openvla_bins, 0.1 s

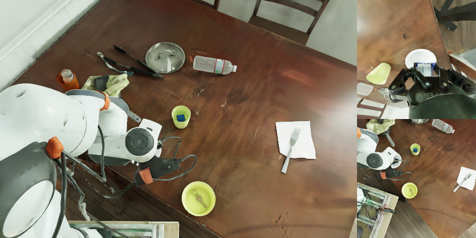R -129 126 971, -9 21 97, -90 39 -17, 57. Camera 1011, -1 -45 -89

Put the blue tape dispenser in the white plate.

128 130 131 128 128 127 51
